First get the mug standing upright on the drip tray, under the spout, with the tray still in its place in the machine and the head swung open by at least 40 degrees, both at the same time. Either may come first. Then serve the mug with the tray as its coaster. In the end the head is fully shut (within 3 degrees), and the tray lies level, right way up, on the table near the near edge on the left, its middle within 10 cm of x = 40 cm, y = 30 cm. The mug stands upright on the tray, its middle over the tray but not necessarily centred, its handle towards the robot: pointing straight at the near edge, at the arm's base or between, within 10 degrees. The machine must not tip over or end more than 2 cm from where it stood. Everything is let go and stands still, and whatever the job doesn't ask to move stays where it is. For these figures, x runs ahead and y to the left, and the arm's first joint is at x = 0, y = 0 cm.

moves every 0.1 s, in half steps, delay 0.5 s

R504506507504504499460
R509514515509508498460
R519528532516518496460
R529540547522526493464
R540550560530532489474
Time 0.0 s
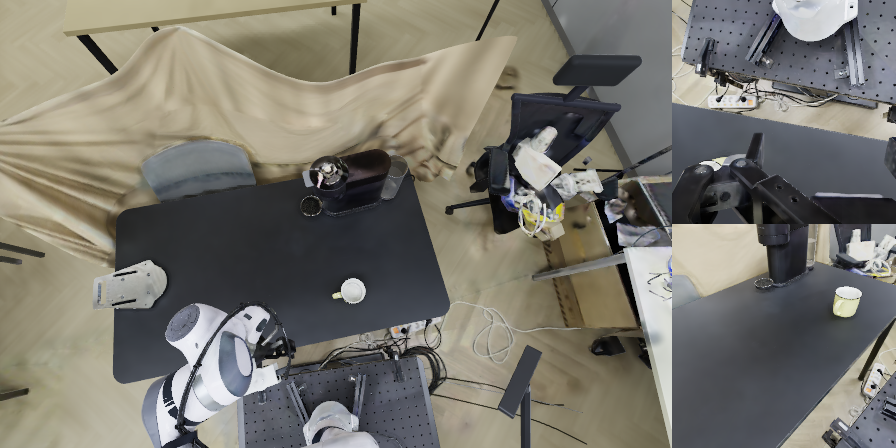C572 R465721228533590473408524468089e497639142

R547558566534536488484
R548560568535538486493
R548562568537538487500
R548560570537538487500
R548560570537540487500
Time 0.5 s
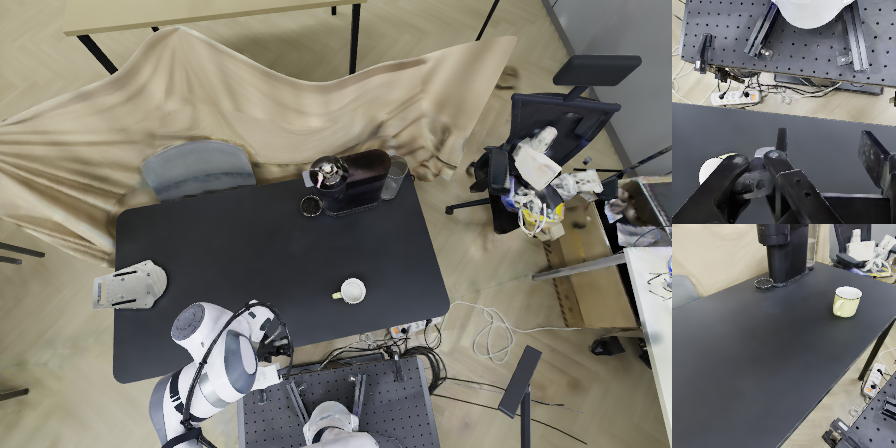C572 R466724231532592477406527477052e496639142

R548560570537540485500
R548560570537540485500
R546560570535538486500
R546560570535538486500
R546560570534540488500
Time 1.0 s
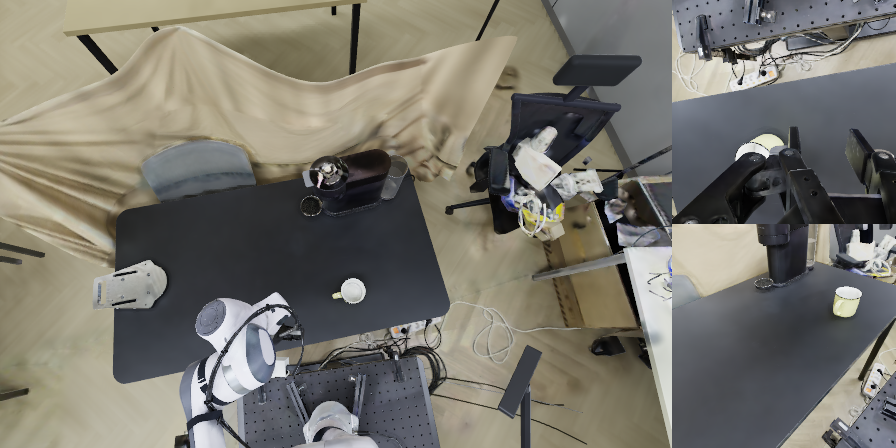C572 R473735244533594489406534505041e493639144

R545562572536540489500
R545562572536540489500
R543564571536538489500
R541564571534538488500
R539564570534538490500
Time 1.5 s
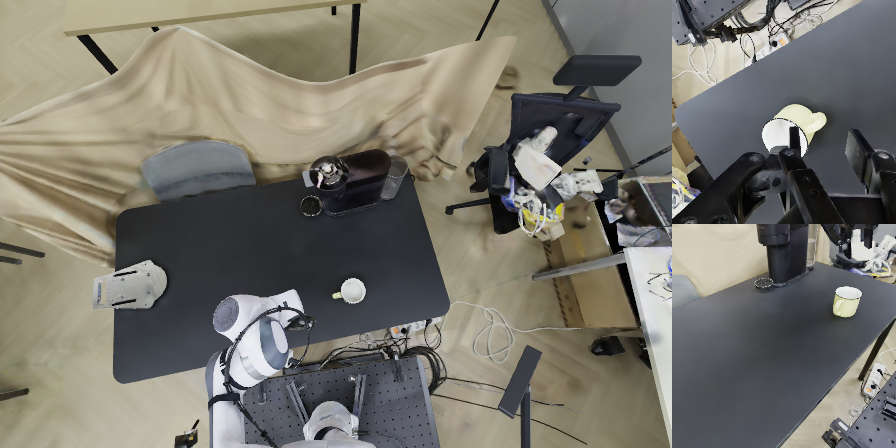C572 R482747258540592502415536539041e487637152

R539566572533538492500
R538566576533536494500
R527554563524528496500
R526556559521524499500
R525554554516520500500
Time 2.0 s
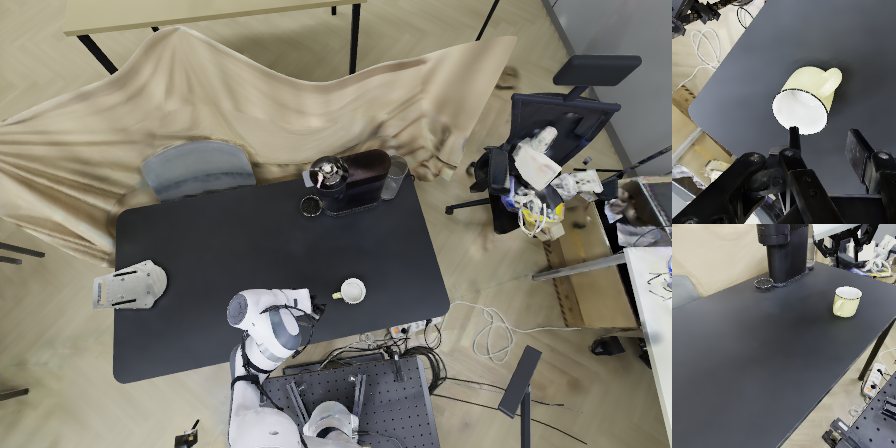C572 R490758269549586511431531565041e485636166

R526550550517518498500
R523548545515516500500
R518536536510512501500
R520528528506508500500
R521522524505506497500
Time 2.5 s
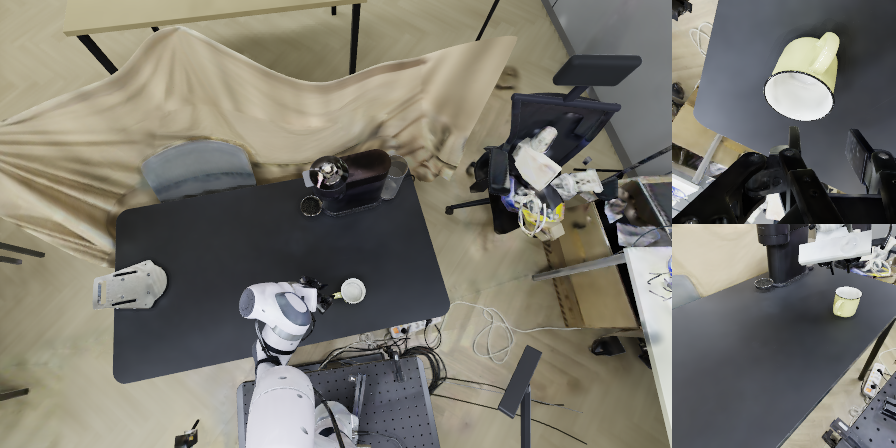C572 R497767278555582516444522580041e488636182

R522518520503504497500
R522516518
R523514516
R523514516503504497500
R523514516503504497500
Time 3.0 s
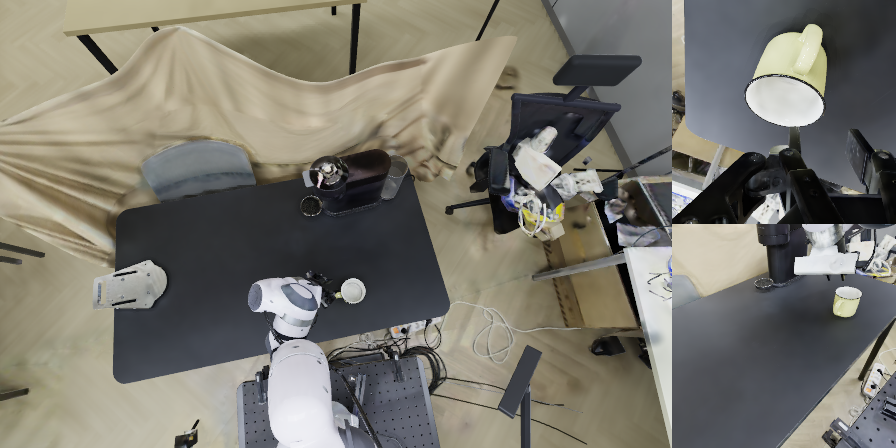C572 R500776283556581517450516585041e494638194

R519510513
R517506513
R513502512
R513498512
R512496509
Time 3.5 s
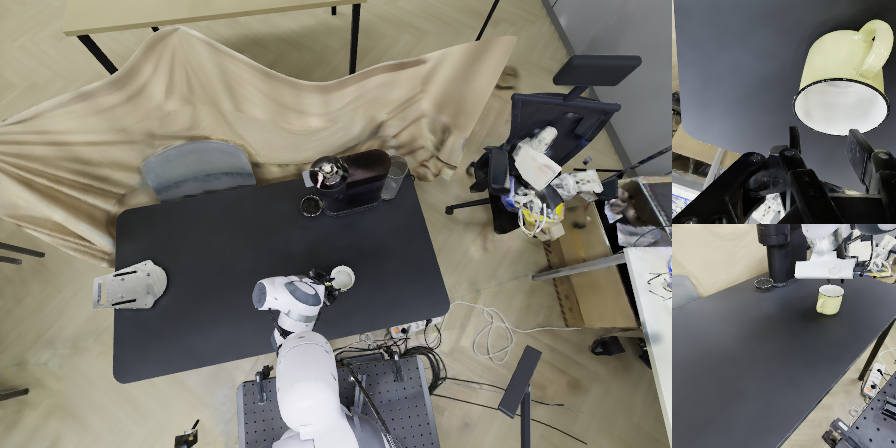C572 R502779284556581517451516586041e496639198

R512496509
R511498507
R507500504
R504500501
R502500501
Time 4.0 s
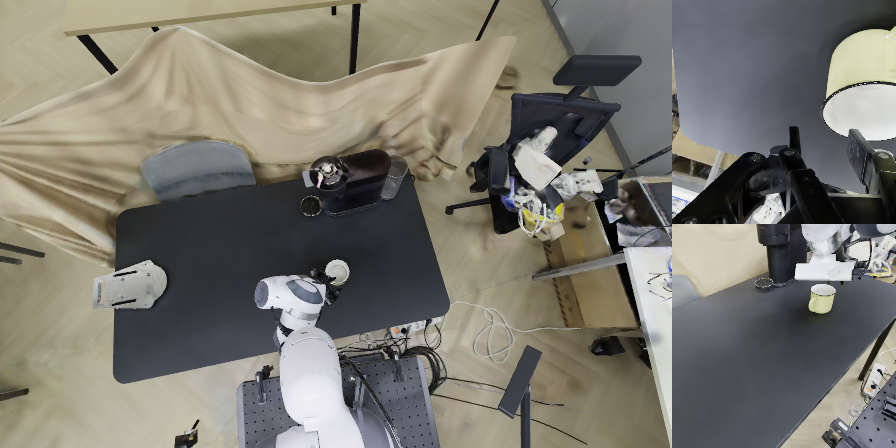C572 R503780285556581517451516586041e497640200

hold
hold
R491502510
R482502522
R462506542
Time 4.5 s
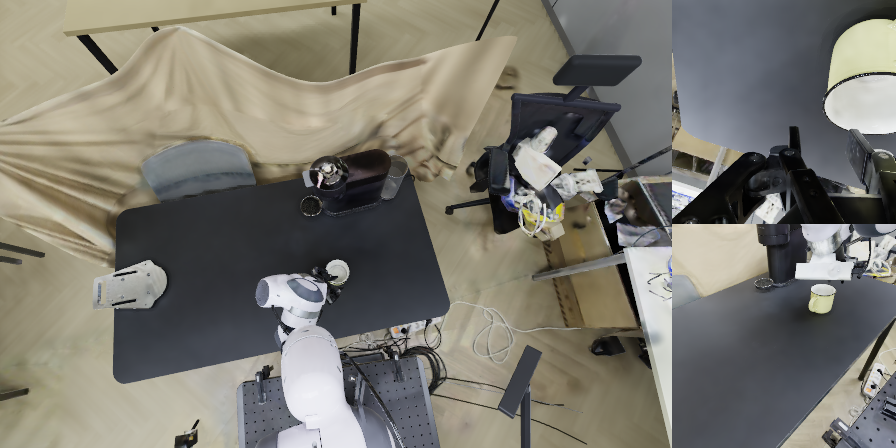C572 R504780286557580517452516586041e497640201

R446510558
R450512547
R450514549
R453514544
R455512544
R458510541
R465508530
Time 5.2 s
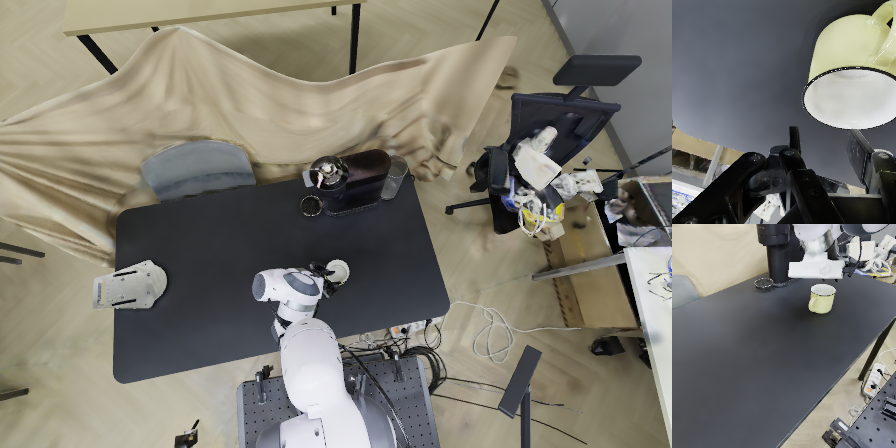C572 R501779291558580518452515586041e498642204

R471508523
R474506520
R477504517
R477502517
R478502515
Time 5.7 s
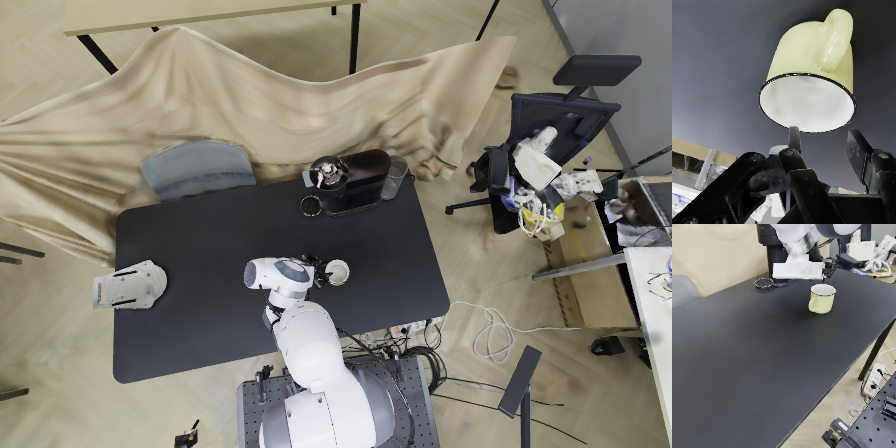C572 R494781299557580518452515586041e499646212

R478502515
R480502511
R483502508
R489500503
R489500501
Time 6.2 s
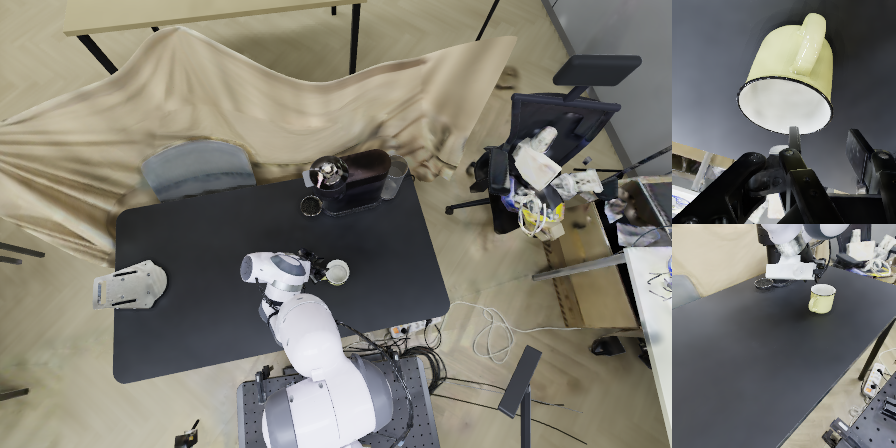C572 R491782303557580517452515587041e499649216

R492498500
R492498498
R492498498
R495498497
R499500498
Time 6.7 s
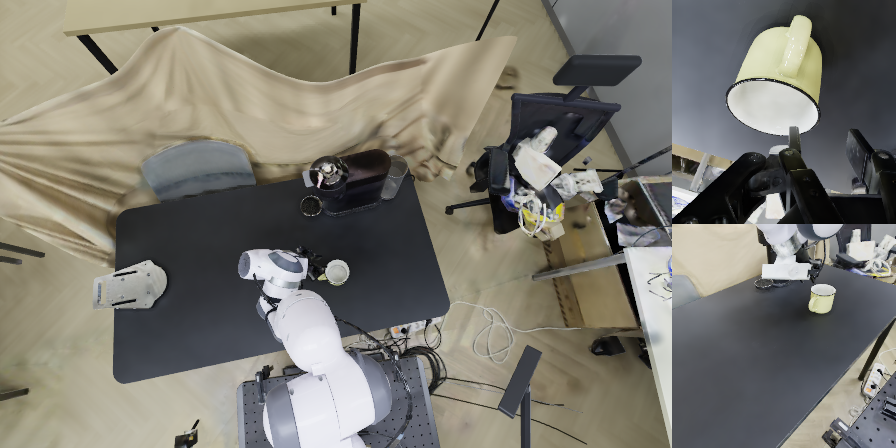C572 R489782305557580517452515587041e499650218

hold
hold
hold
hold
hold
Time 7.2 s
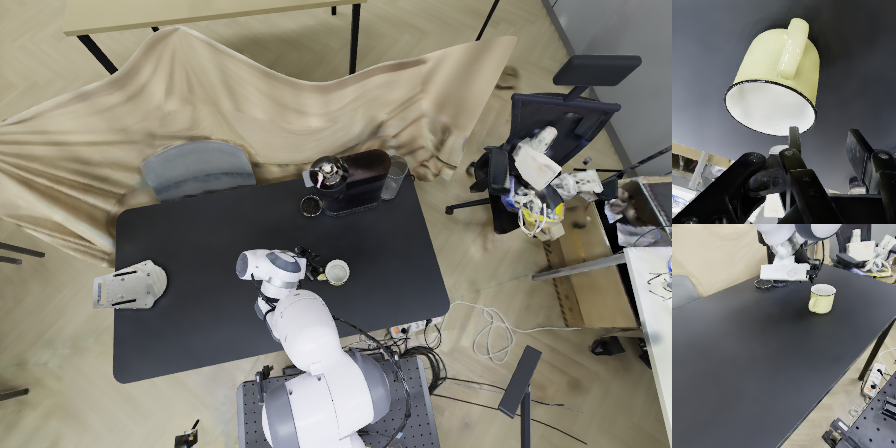C572 R488782305558580518452516586041e498650218

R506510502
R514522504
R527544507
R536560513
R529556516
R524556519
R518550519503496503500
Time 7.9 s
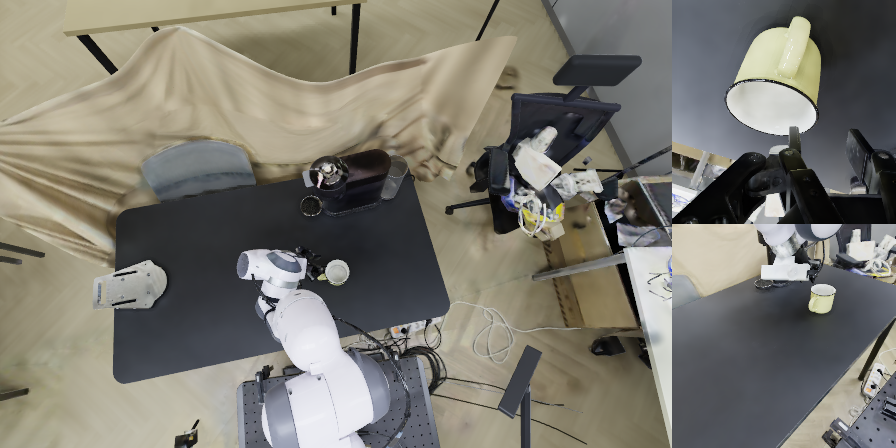C572 R489783305558580517452516586041e498650219

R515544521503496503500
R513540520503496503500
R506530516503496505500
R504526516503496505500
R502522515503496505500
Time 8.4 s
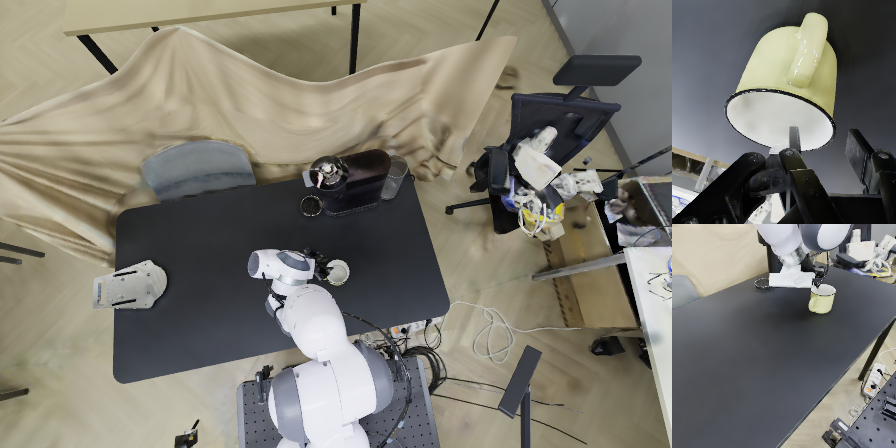C572 R496790305559579515454518587041e500654223

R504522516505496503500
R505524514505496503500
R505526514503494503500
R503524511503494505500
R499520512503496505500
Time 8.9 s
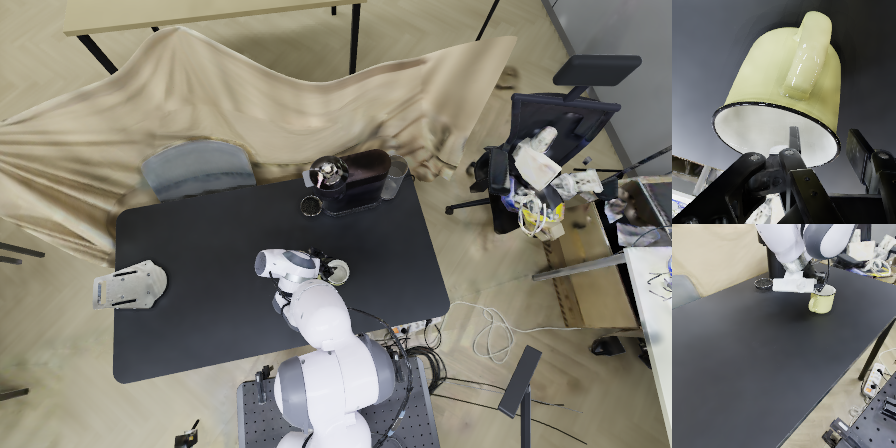C572 R499796307559579514454518587041e502657226

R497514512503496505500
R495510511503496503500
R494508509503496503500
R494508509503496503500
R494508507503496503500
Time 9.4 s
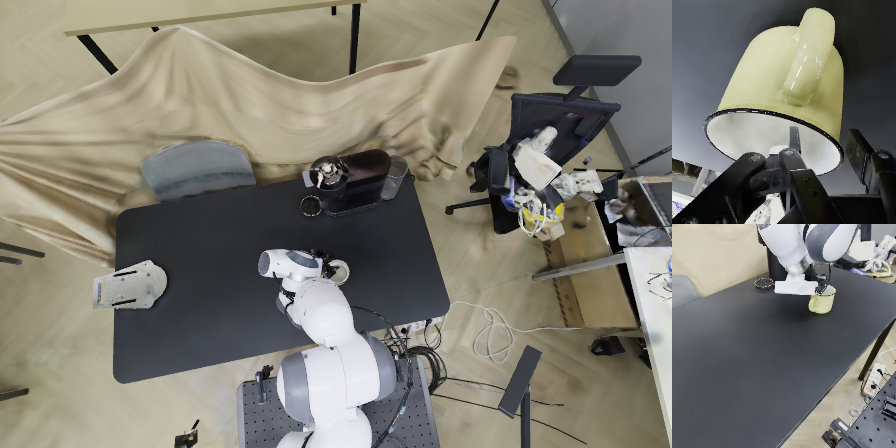C572 R501798307559579515454518587041e502658228

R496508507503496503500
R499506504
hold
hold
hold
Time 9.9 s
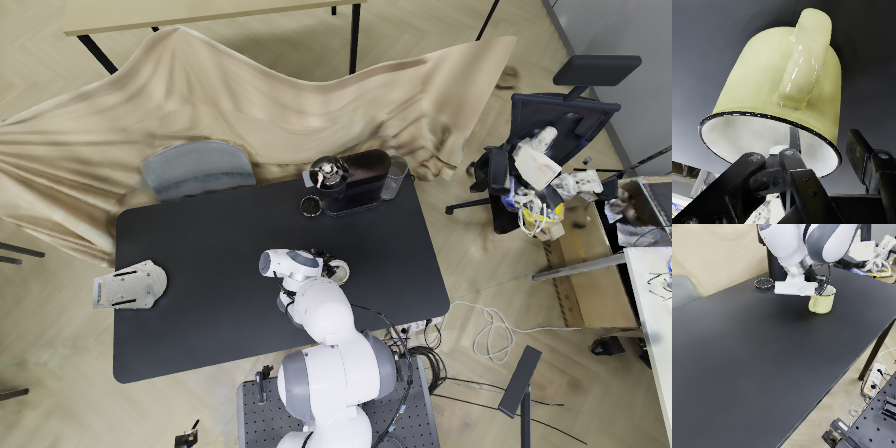C572 R501799308559579515454517587041e503659228

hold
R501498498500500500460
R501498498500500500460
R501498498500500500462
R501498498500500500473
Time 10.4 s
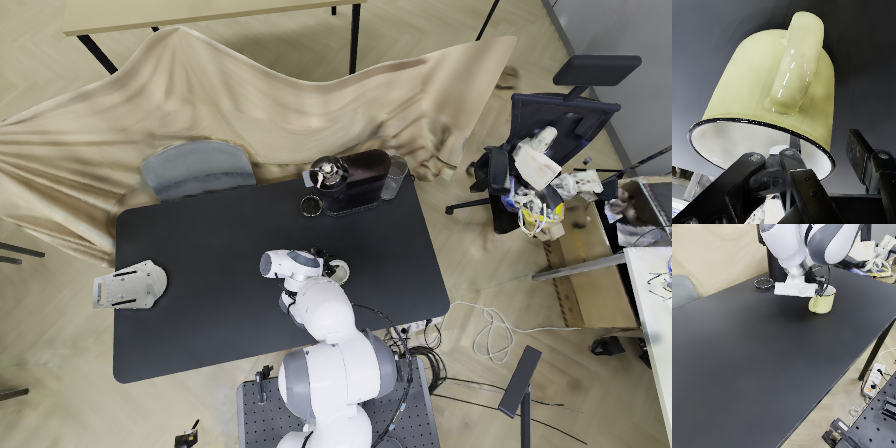C572 R501800309558580517452516587041e503659229

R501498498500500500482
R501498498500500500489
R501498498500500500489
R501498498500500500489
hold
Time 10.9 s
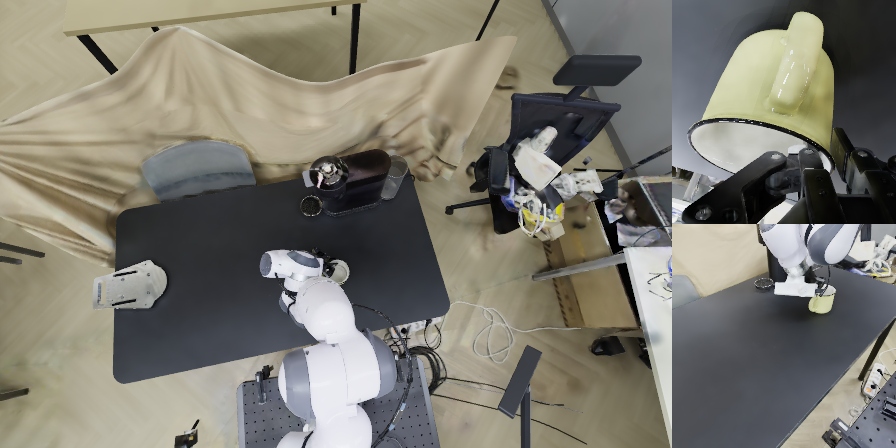C572 R500800309558580517452516587015e503659229

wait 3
R501480498
R501464498
R490432506500496500490
R481402516498492499490
R461406531498484499490
R445420544497478497490
R435442551497476497490
R427466557494474498490
R425478567494474498490
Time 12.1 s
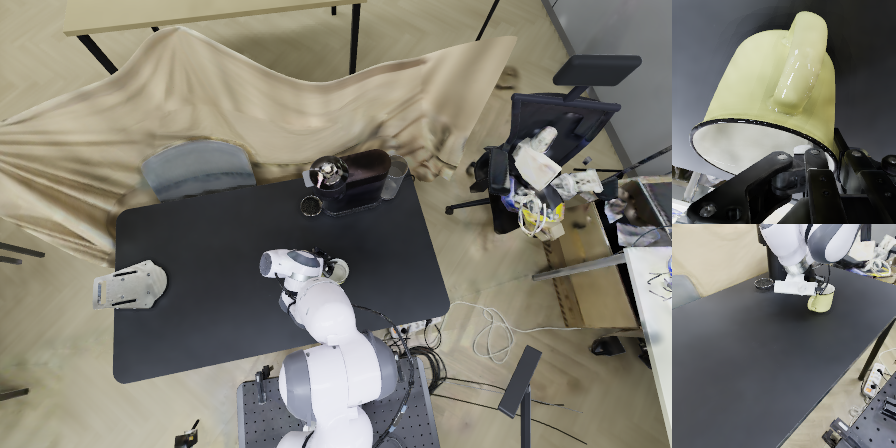C572 R499796310557580519452514586011e503658227

R423486573494472498490
R421494581494472498490
R420498584494470498490
R419498586497470497490
R419498588497470497490
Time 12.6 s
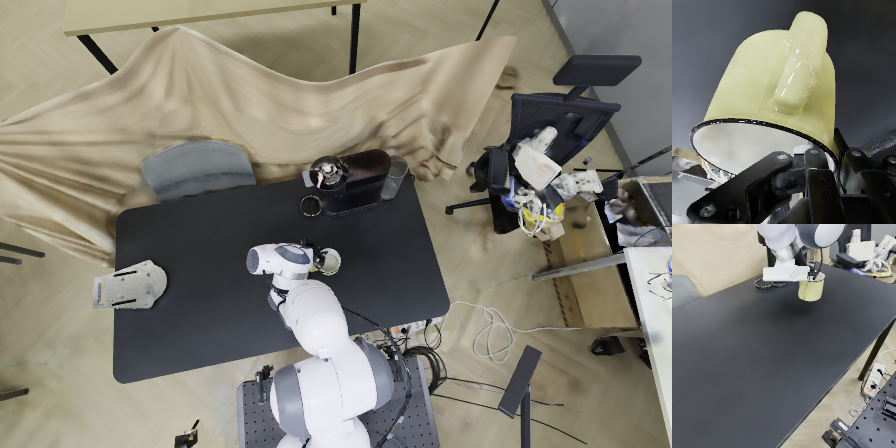C572 R490786317554580527441513580011e500655224

R419498588497470497490
R419498588497470497490
R418498590499470498490
R418498590499470498490
R419498588499470498490
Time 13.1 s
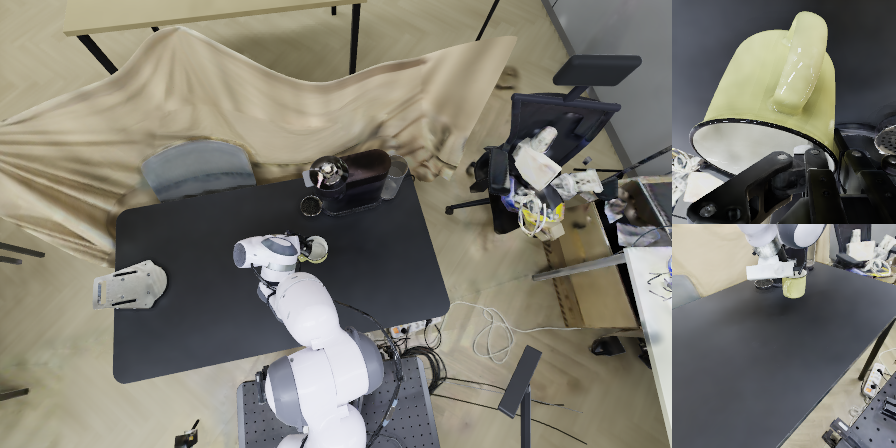C572 R475785329548580535428514568011e496659229

R419498588497470495490
R417498588497470495490
R417498590499470496490
R419500586499470496490
R427500582499472496490
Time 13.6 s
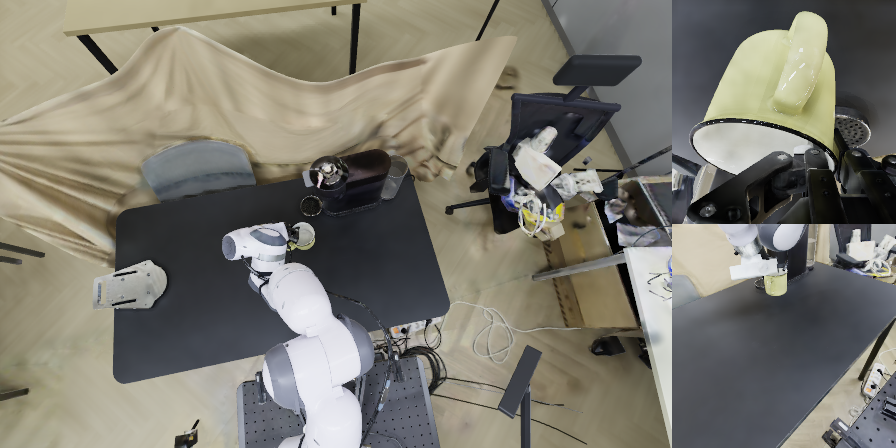C572 R463784341542580542418514556011e493665234

R436502572499476496490
R446502564499480496490
R458502551499484496490
R464500544499486496490
R469498539499488496490
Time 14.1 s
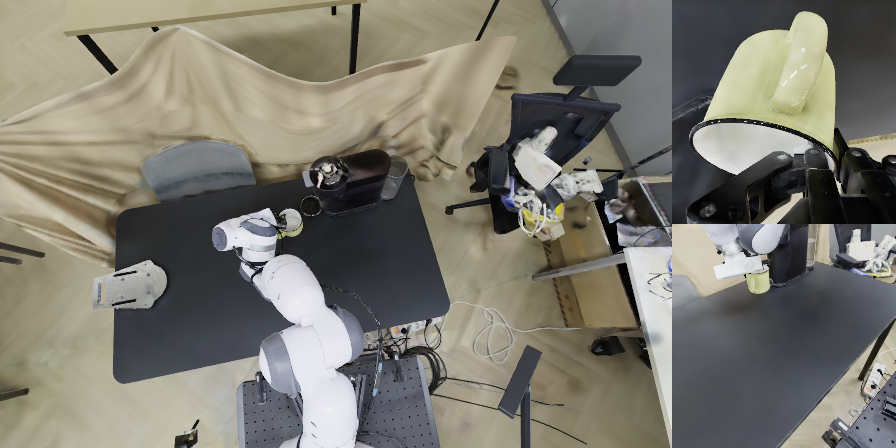C572 R448784354534580549409514540011e489673239

R472498536499488496490
R472498534499490498490
R473498532499490498490
R473498530499490498490
R474500528499490496490
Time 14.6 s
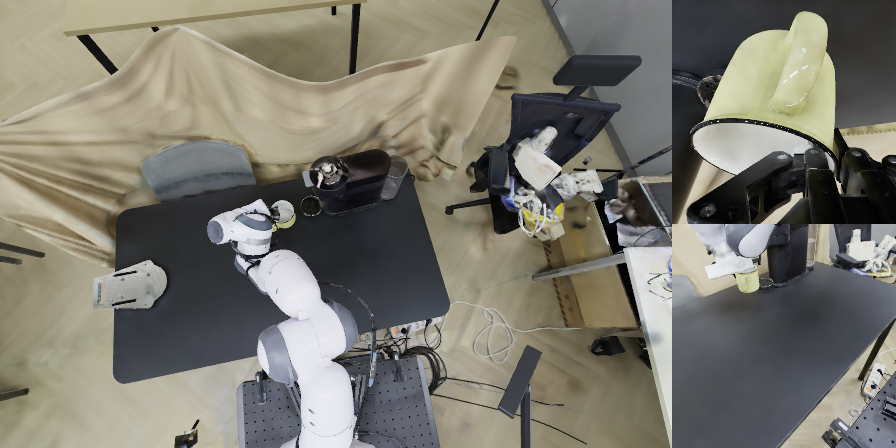C572 R441784361530580552406514532011e487679243

R477500523499492496490
R482500520499494496490
R485500517
R490498516
R490498514
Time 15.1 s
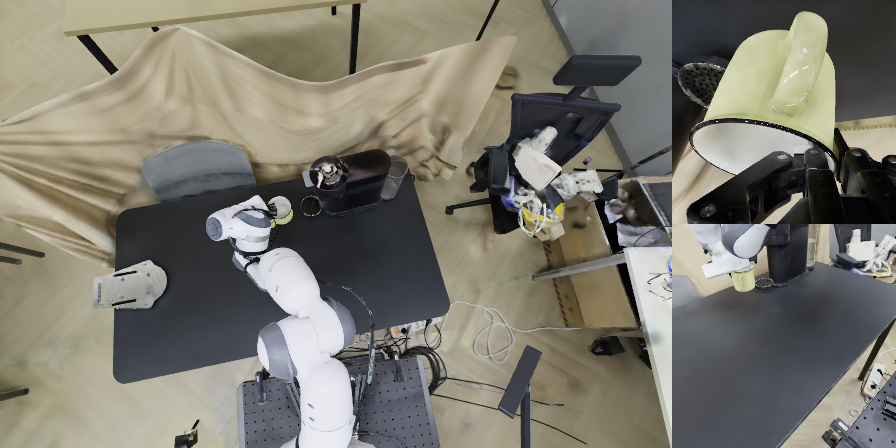C572 R438784364528580553405514528011e486682244

R491498512
R491500510
R497500505
hold
R506500500
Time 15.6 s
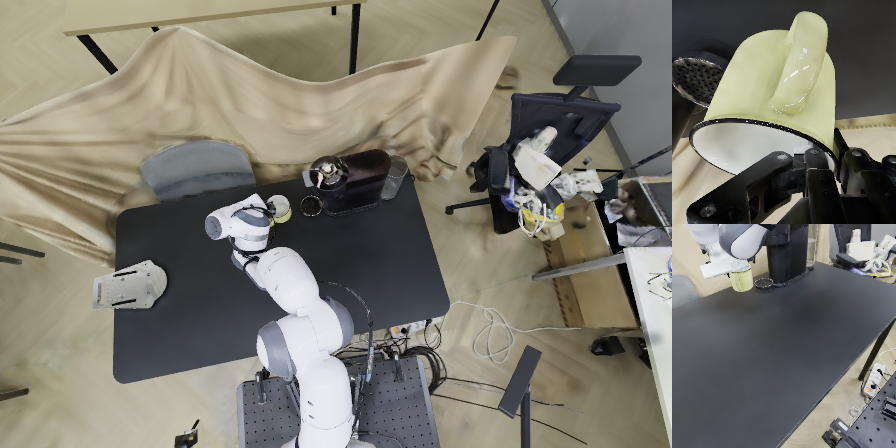C572 R437784365527580553405514527011e485683244

R507500498
R505498497
R503500497
R501500496
R501500496
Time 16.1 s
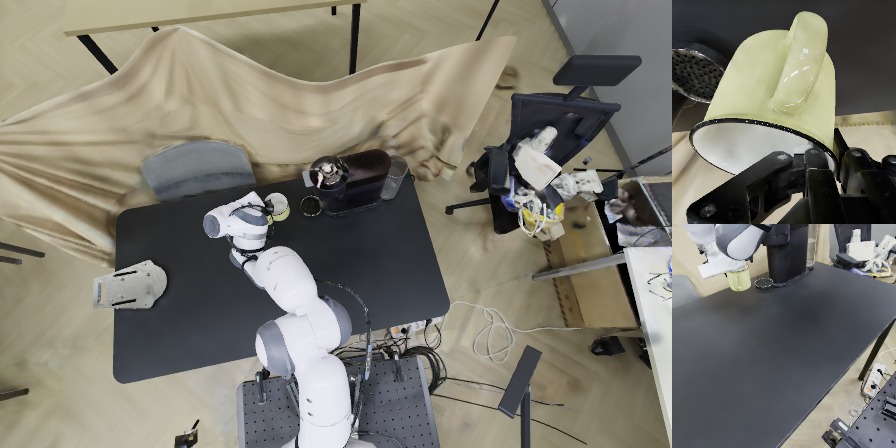C572 R435784367526580554404515525011e484685245

hold
hold
hold
R520498503500502500490
R537500510
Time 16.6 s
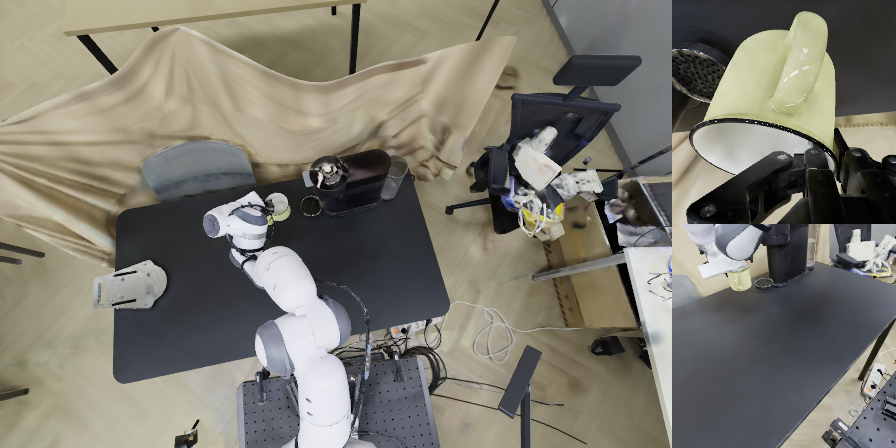C572 R436784367528580553405516525011e484685245

R563502519500506500490
R583502524499508502490
R582502526501506502490
R584504526501506502490
R578504527501504504490
R570504525501504504490
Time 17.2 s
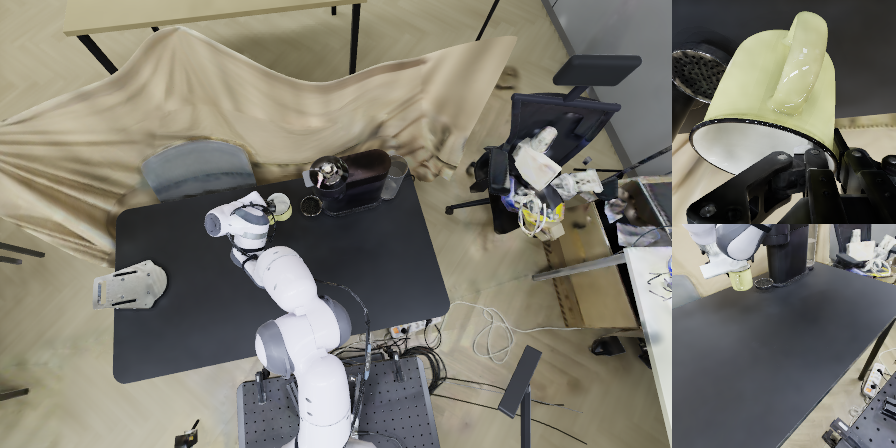C572 R440785368529580553405517527011e485686245

R553504520500502506490
R541510517500502506490
R531514514500500506490
R525518515
R521520514502498507490
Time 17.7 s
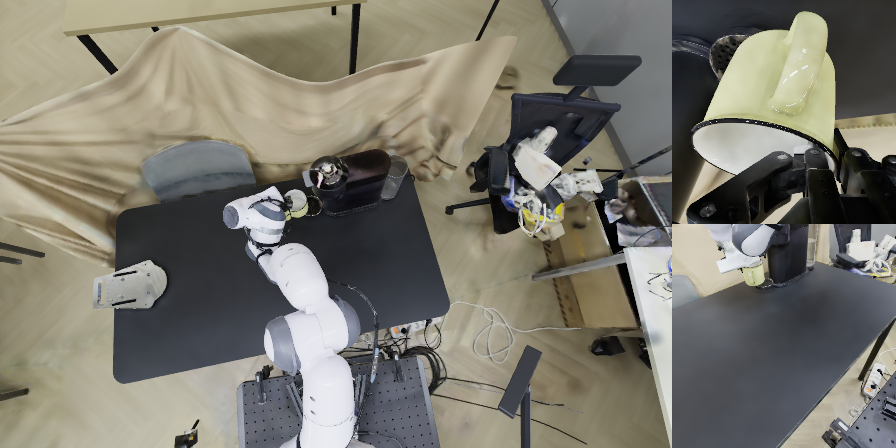C572 R457785372534579550408518533011e490686246

R517520515502498507490
R509518513502498507490
R501520511502498507490
R496522509502498507490
R494526509502498507490
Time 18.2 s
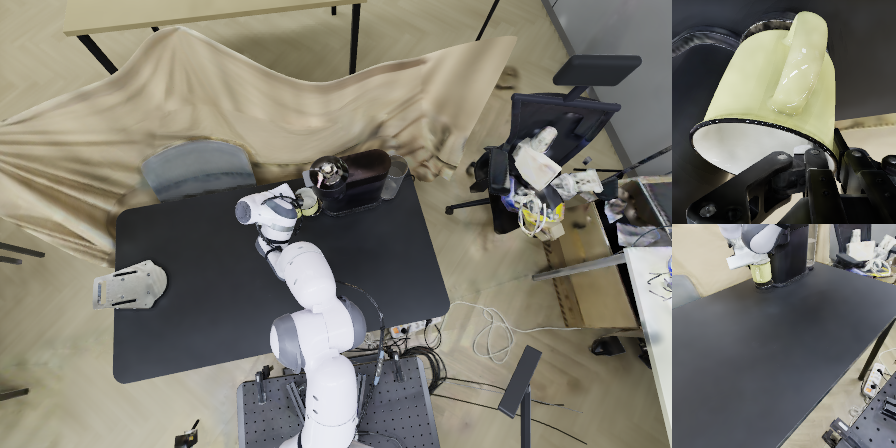C572 R465786374535580549408518536011e492686246

R494528509503498505490
R493524511503498505490
R491518510503496505490
R491512510503496505490
R491510510503496505490
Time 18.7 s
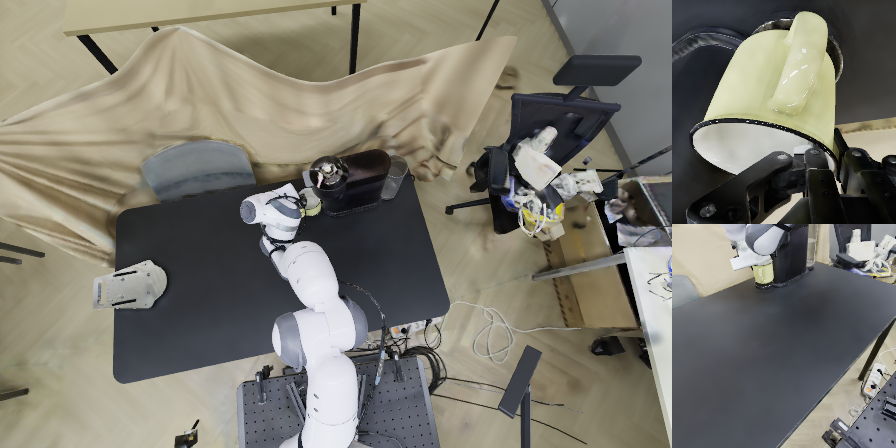C572 R467788375535580549409518536011e493687247

R491508510503496505490
R491508510503496505490
R494508509
R498506506
R501506504
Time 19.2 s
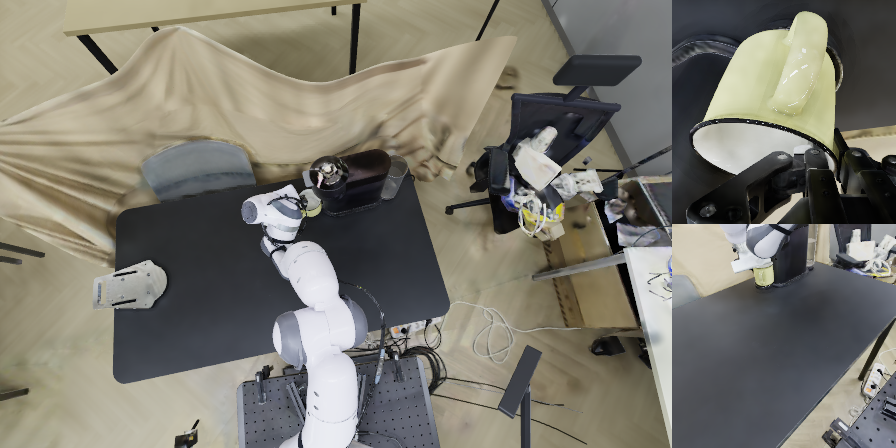C572 R468790375535580548409518536011e493689247

R501506502
R502506501
R502506499
R501506498
R501506496
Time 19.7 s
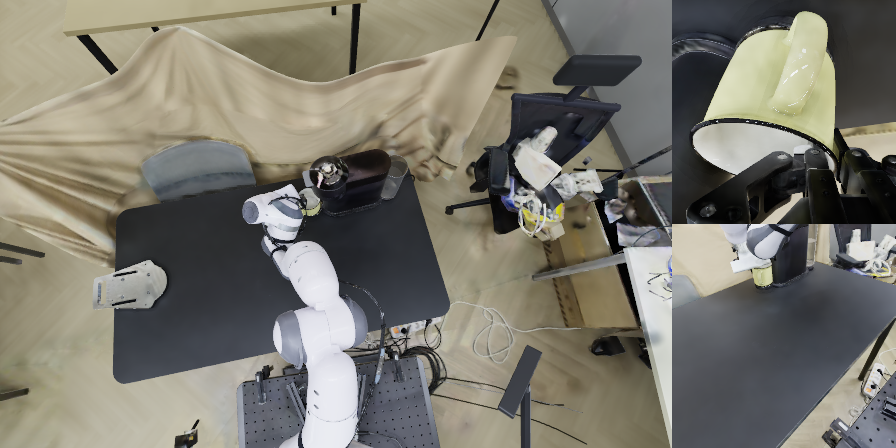C572 R466790376533580550408516536011e493689247

R501506496
R501506496
R501506496
R501504496
R501504496500502500529
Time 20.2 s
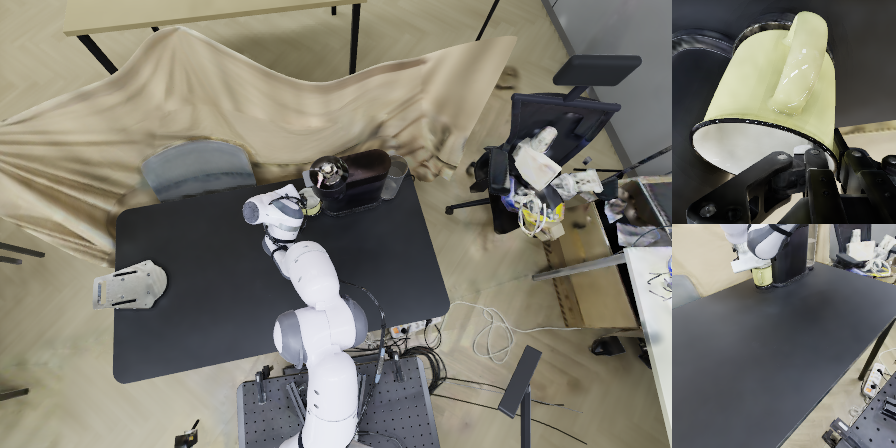C572 R466790376533580550408516535011e493690247

R501504496500502500529
R501504496500502500529
R499500498500502500519
R496492499502502501510
R496488501
R496488501
R498488501
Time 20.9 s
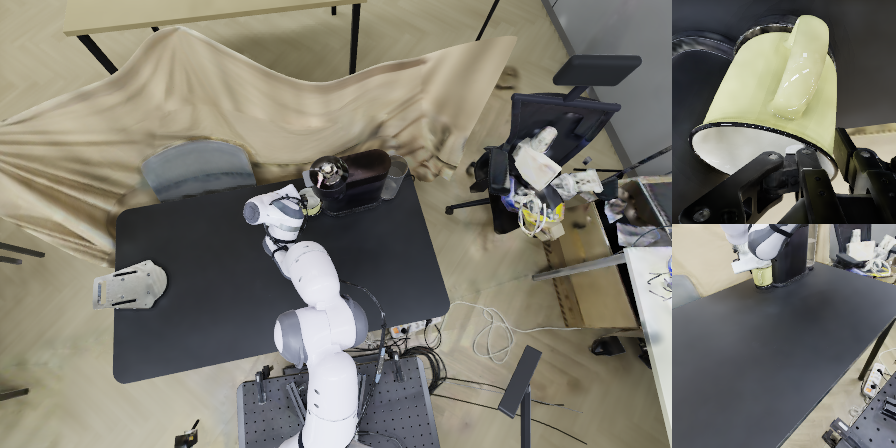C572 R467792376533580550408516535026e494690248

R500490500
R502492499
R502494499
R503496497
R495484486
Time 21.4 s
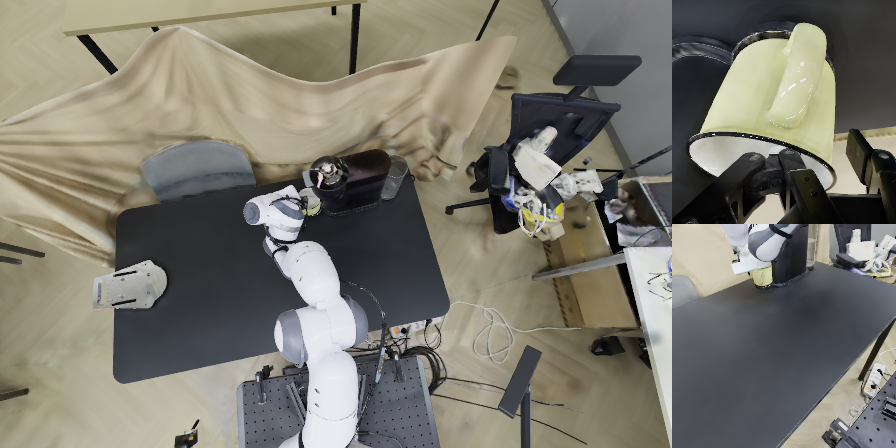C572 R466792376532580550408515535041e494690248

R490472477
R480444460499498496500
R474418441498498493500
R472400433497492479500
R476390427498488467500
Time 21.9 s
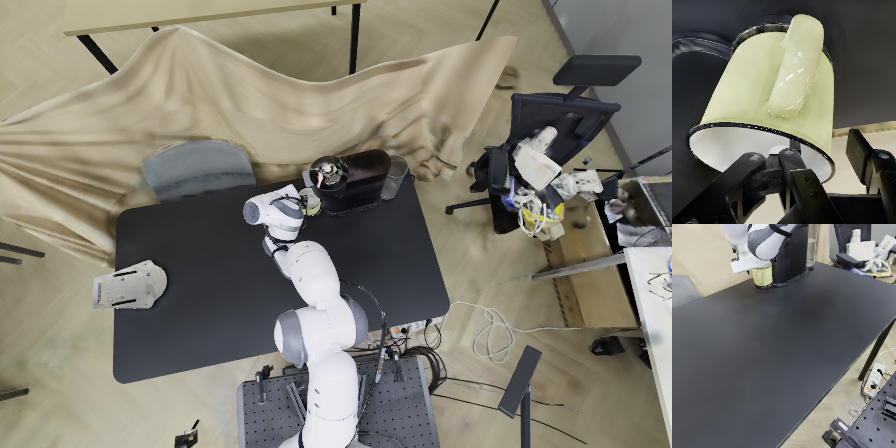C572 R466791376532580551408515536041e493689247

R485400430499482456500
R496412437498478452500
R511436449497478448500
R523452459497476448500
R528464466495476447500
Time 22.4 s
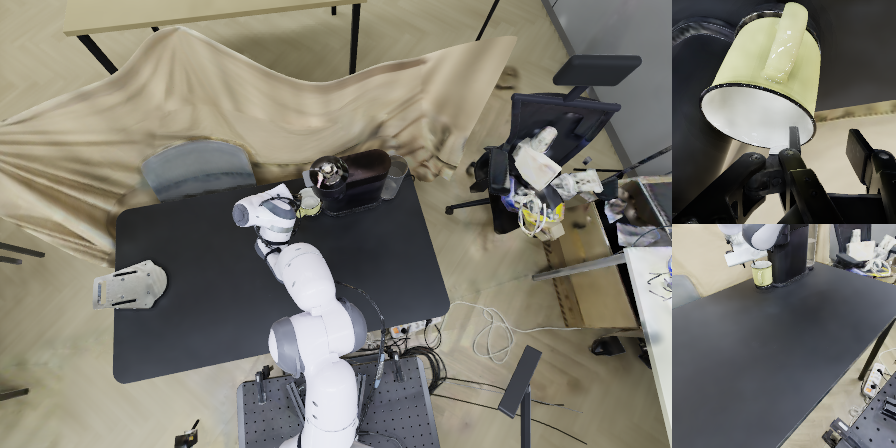C572 R461779372534578553407518533041e492681244

R527470470495476447500
R526470472495476447500
R524468471497476448500
R522466471497476448500
R520464470495476447500
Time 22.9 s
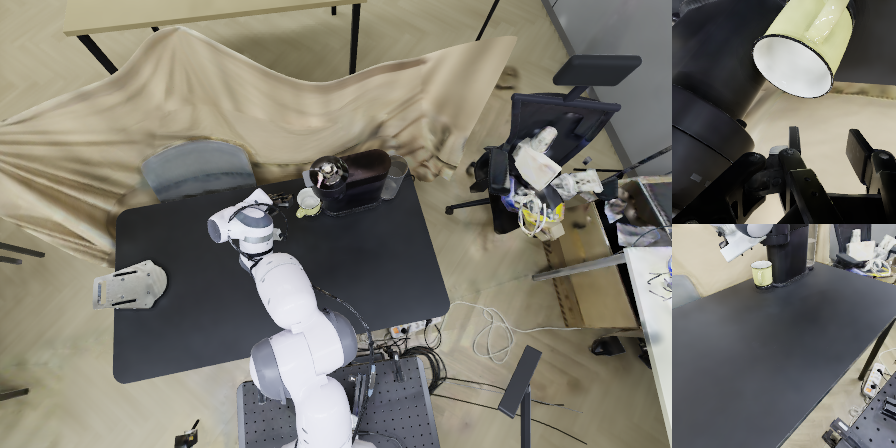C572 R459764364549563560414545522041e485669236

R518464470495476447500
R518464472495476447500
R518466472496476445500
R518466472496476445500
R516466469496476445500
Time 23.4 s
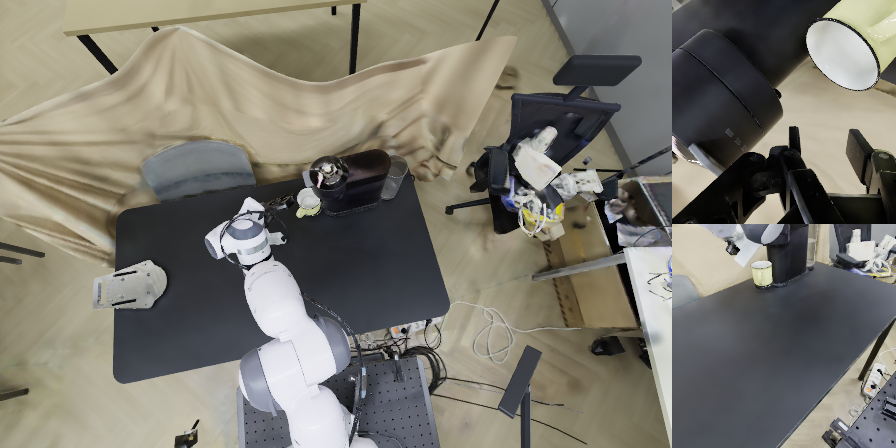C572 R462758361557546568429569513041e482665232

R516466469495476447500
R514466469497476448500
R514466471497478448500
R514466471498478446500
R514466471496478445500
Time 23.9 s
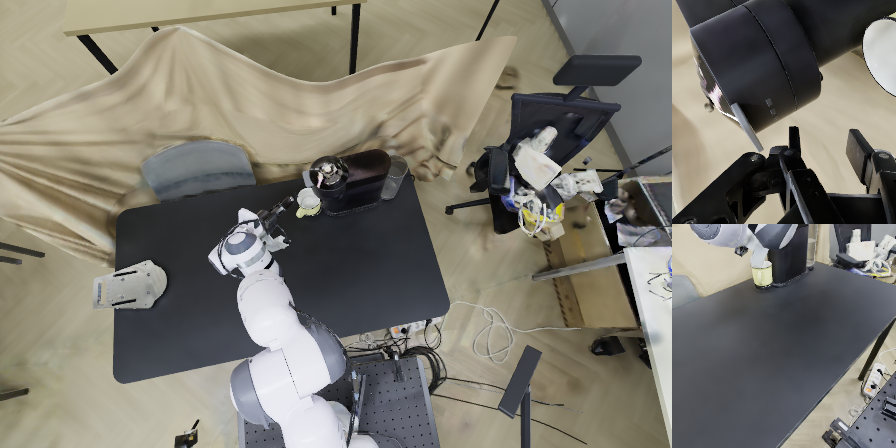C572 R465752359558528576450586506041e480662229

R521470491496480451500
R529474514495484455500
R535482534495490470500
R532492544495494480500
R525502546495498488500
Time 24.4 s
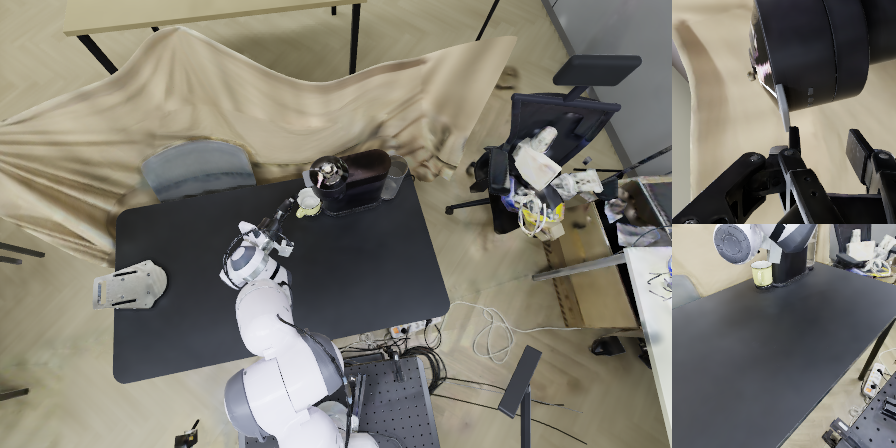C572 R467746356552510585478597503041e479658225

R516510548492498492500
R510516548491498494500
R507522545491498496500
R503526542491498496500
R502526540491498496500
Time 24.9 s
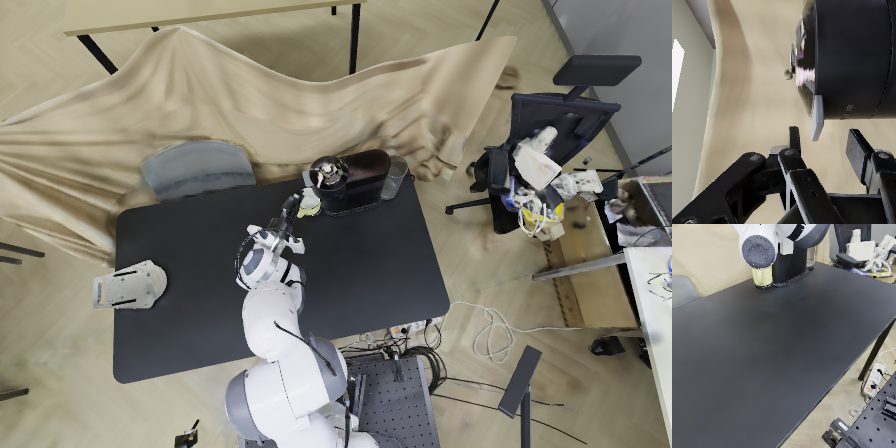C572 R474740359546498589497600504041e480657224

R502526538491500496500
R504524538491500496500
R503524536491500496500
R501524529490498497500
R498524524492498498500
